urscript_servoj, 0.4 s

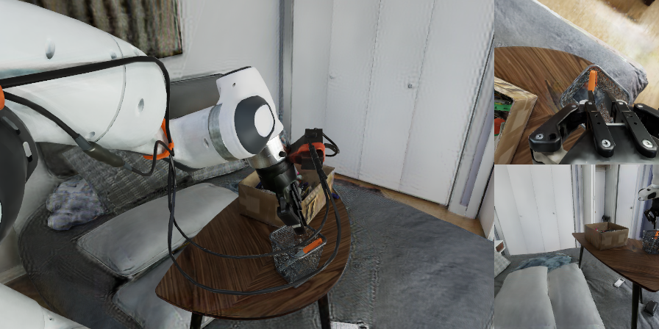R joints 13 -25 -15 -140 -31 124 -99, 459 -93 144, 16 -34 -93, -91 -41 0, 22. Camera -56 -337 581, 72 53 -46, 58 -81 -3
servoj([0.2225, -0.4365, -0.2576, -2.4503, -0.5358, 2.1683, -1.7192])
rq_move(191)

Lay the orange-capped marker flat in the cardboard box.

servoj([0.2149, -0.3783, -0.2701, -2.4935, -0.5624, 2.2664, -1.6821])
rq_move(192)
